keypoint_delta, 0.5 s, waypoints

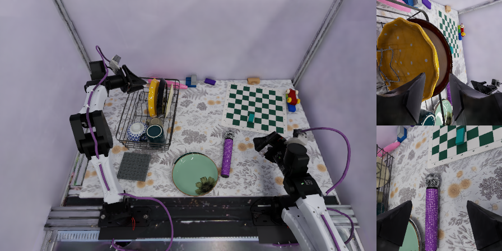R 307 759 434, -7 34 94, 80 59 -15, 86. L -216 696 716, 76 30 58, 48 -85 -20, 36. Camera 917, 0 82 57, 100 0 0

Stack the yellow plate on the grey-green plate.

L535527500502496501497504502
